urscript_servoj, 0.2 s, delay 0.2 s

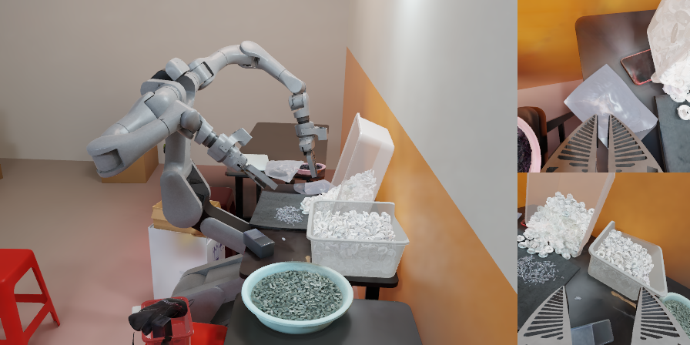R joints -137 -62 64 -168 114 -62 -55, 365 -244 215, 76 6 -65, 35 -87 33, 119. L joints -41 56 152 -96 -127 42 11, 528 320 58, 23 -13 -97, -19 -98 8, 18. Camera 492 -1764 819, -10 93 -34, 99 10 0
servoj([-2.3978, -1.0789, 1.1128, -2.9355, 1.9950, -1.0827, -0.9561]) # right
rq_move(3) # right
servoj([-0.7233, 0.9785, 2.6569, -1.6769, -2.2217, 0.7325, 0.1970]) # left
rq_move(217) # left

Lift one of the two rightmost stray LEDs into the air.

servoj([-0.7319, 0.9817, 2.6591, -1.6785, -2.2312, 0.7417, 0.2006]) # left
